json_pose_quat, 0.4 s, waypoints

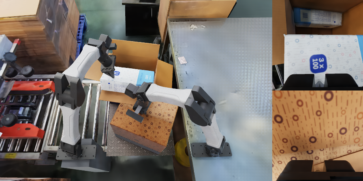R 270 -21 341, 8 0 -100, 52 85 4, 0. L 396 168 432, 13 -28 -95, -14 -95 26, 0. Camera -122 46 1212, 48 -1 -88, -2 -100 0
{"right": {"position": [0.270, -0.021, 0.341], "rotation": [0.037, 0.269, 0.962, 0.011], "gripper": 0.000}, "left": {"position": [0.396, 0.168, 0.432], "rotation": [0.139, 0.986, -0.062, 0.074], "gripper": 0.000}}

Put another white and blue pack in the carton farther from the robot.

{"right": {"position": [0.263, -0.028, 0.316], "rotation": [0.015, 0.269, 0.963, -0.008]}, "left": {"position": [0.402, 0.170, 0.412], "rotation": [0.113, 0.990, -0.065, 0.048]}}
